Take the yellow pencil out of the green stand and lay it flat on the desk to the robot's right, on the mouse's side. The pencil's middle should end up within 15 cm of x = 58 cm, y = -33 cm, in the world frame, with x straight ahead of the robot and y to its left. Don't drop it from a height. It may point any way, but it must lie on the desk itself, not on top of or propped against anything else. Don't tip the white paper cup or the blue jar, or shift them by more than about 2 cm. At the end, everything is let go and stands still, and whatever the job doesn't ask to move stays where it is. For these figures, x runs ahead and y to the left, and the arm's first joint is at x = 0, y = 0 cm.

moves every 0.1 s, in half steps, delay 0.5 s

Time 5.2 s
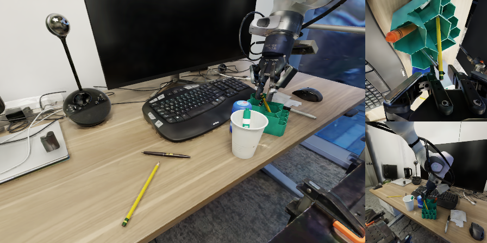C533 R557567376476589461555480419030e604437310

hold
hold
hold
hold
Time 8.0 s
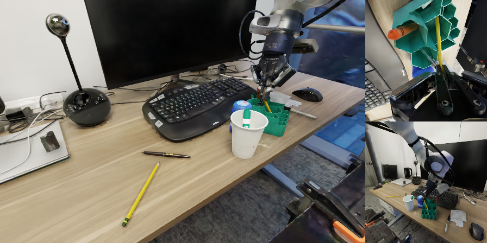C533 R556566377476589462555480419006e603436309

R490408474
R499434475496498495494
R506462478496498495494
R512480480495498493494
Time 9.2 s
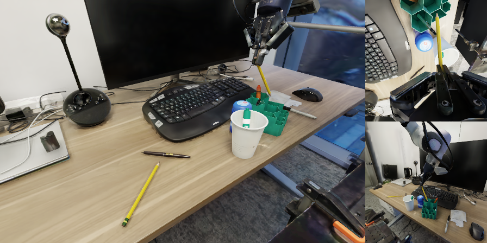C533 R548541376474589462555481418006e605427301

R505500496
R505504496
R501504497
hold
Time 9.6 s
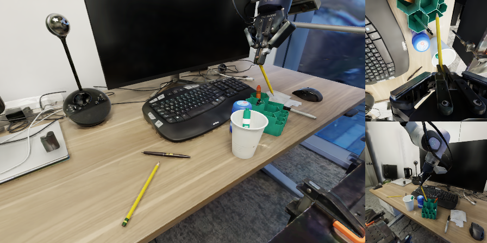C533 R548539375477589461555479419006e605426301

hold
hold
hold
hold
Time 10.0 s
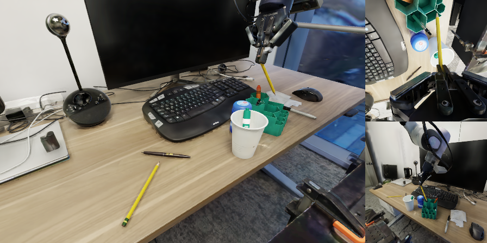C533 R549539374477589461555479419006e605426300

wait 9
R510506505503500497494
R521510509506500493494
R551522521514500486494
R578532529521500477494
R611544542530500467494
R632552547535500458494
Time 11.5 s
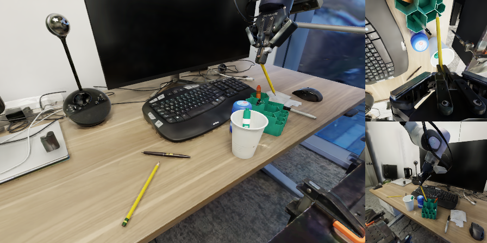C533 R549539374477589461555479419006e605426300

R645556550540500454494
R649558551544500453494
R651558550544502453494
R651558550544502453494
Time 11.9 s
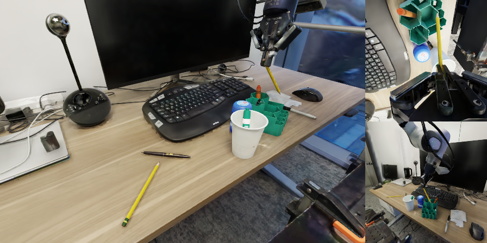C533 R558544380485594470555483418006e606425300

R649562551544502453494
R644568555543502455494
R629580554538502459494
R616586553533502463494
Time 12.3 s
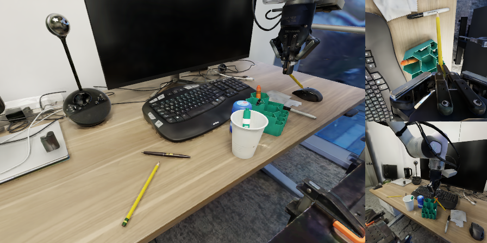C533 R581554390509599492552489416006e605425299

R594600549528502472494
R579610546521502477494
R557614540515502483494
R544612541510502487494
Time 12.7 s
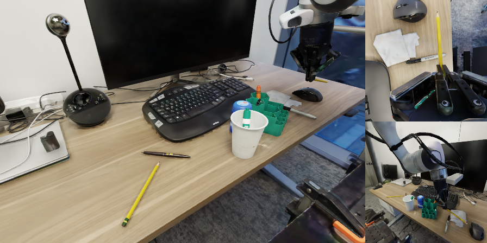C533 R601562396528595511551495414006e602426299

R527588541508500493494
R518566540506500493494
R513540538507502495494
R510526535505502496494
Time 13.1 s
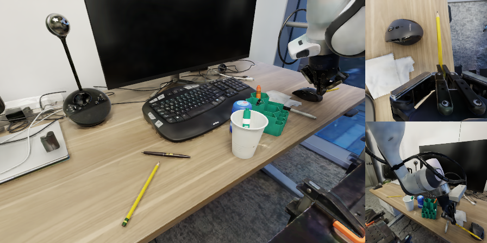C533 R617579400540589522550498414006e595438306

R505514530506502498494
R506508526
R505506524
R506504521
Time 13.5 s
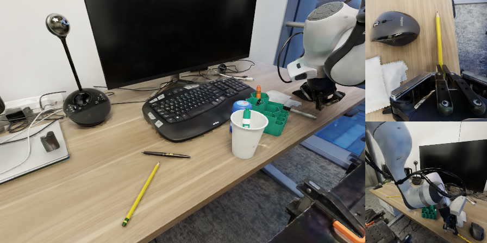C533 R620591401542588523551498414006e591447311

R506504521
R505504519
R507504517
R505504513
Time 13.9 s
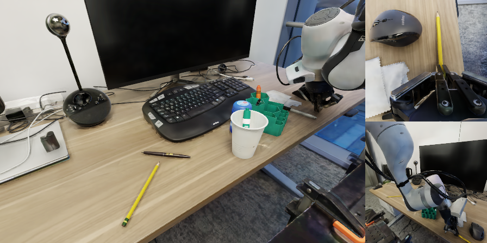C533 R620592402542587524551499414006e591450312

R503502507
hold
hold
hold
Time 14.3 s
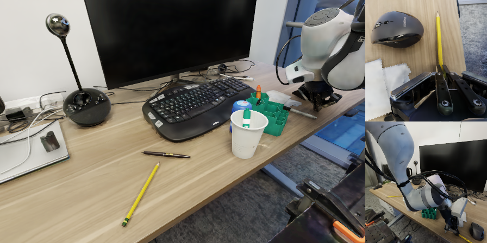C533 R620592404542587525551500414006e591451312

R500498496
R500498496
R500498496
R500498496
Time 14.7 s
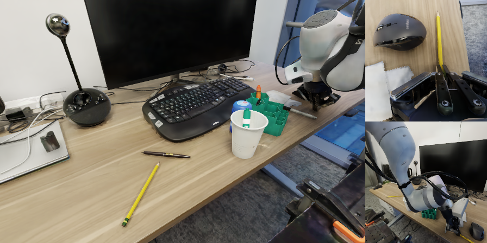C533 R620593405543587525550500414006e591452313

R500498496
R500498496
R500498496
R500498496
R500498496
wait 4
R499498498500500500519
R499498498500500500519
R499498498500500500518
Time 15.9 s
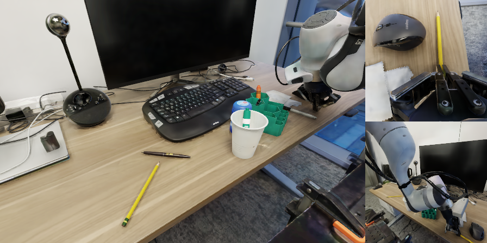C533 R621593405543587525550500414006e591452313

R499500498500500500509
hold
hold
hold
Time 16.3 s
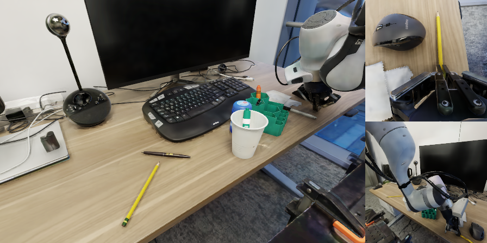C533 R621593405544587525550500414011e591452313

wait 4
R498488501
R496476500
R491448495500500500509
R488426492500500500509
R484400487498500501516
R482384481498500501508
R483386479496500501512
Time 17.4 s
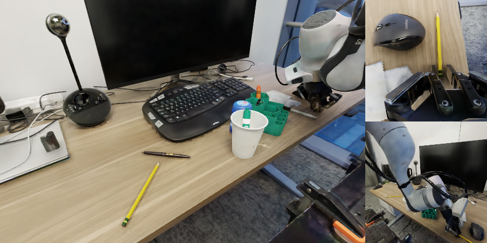C533 R620592405544586525550500414025e591450312

R485394478496498501505
R490420480496498501507
R493444483
R499470487496496500500
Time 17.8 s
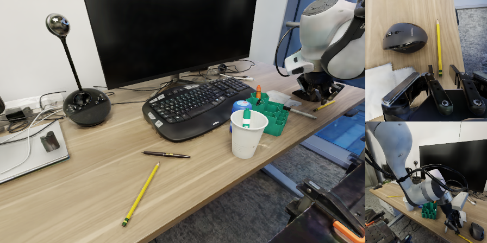C533 R618581405544586526550501413043e592443308

R501486491496494500500
R500494496496494500500
R502496499497494499500
R501496502
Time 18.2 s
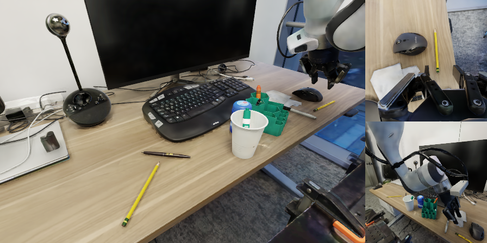C533 R616567403544586525548501412050e594434302

R499496503
R499496503
R499496503
hold
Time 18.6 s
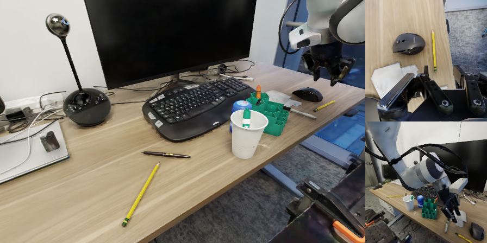C533 R616566402544586525548500412050e595431301

hold
hold
hold
hold
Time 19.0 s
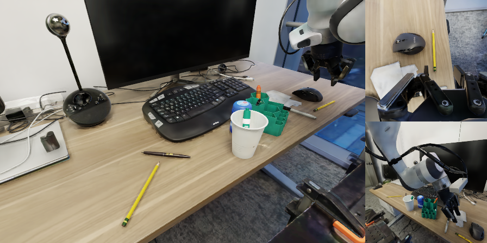C533 R616565402544586525550500413050e595431301

hold
hold
hold
hold
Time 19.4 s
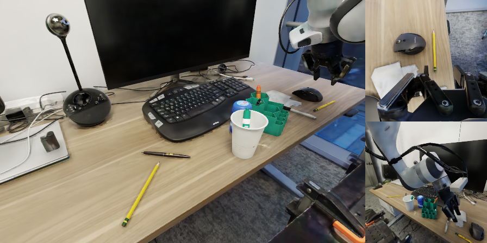C533 R616565402544586525551499414050e595431300

hold
hold
hold
hold
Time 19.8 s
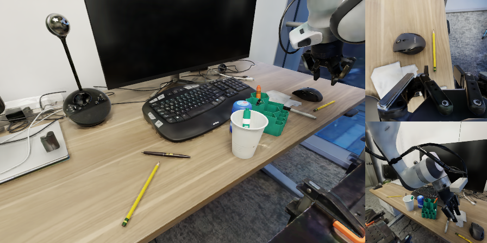C533 R616565402544586525551499414050e595431300

hold
hold
hold
hold
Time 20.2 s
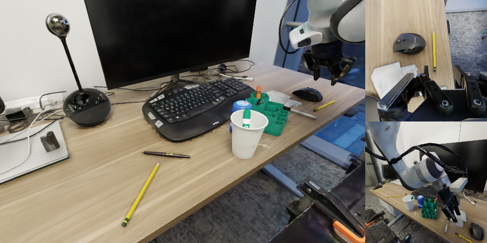C533 R616565402544586525551499414050e595431300

done
